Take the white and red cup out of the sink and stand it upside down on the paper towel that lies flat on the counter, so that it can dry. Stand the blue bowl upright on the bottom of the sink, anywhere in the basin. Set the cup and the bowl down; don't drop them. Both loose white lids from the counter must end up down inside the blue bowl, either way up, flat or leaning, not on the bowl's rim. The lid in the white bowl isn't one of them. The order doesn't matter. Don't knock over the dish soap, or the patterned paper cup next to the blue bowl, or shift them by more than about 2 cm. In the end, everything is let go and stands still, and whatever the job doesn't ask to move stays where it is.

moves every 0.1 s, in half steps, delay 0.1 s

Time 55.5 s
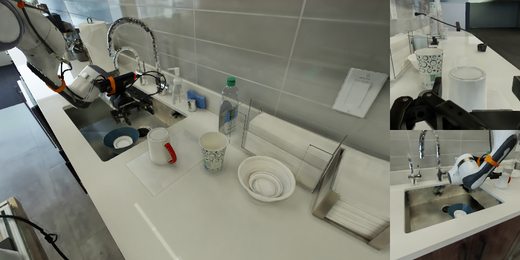C538 R451592386569500428428500431088e385511354

hold
hold
hold
hold
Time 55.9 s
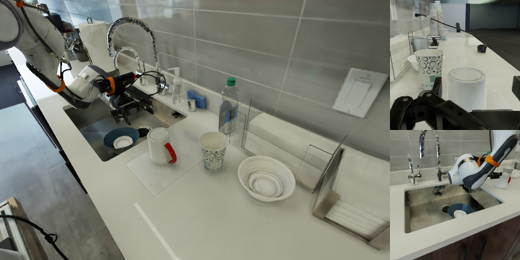C538 R451592385569499428428500431088e385510354

hold
hold
hold
hold
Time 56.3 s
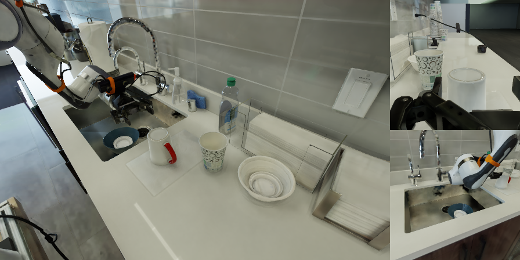C538 R451592385569499428428500431088e385510354

hold
hold
hold
hold
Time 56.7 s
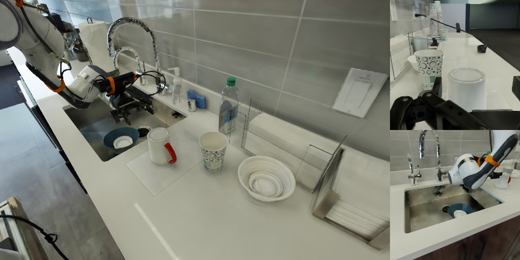C538 R451592385569499428428500431088e385510354

hold
hold
hold
hold
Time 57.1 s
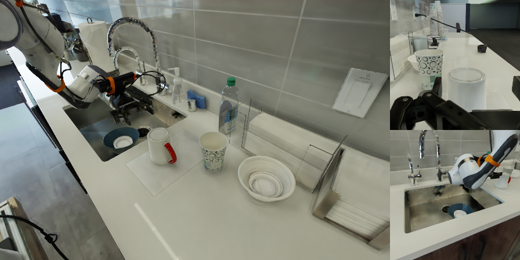C538 R451592385569500428428500431088e385510354

done
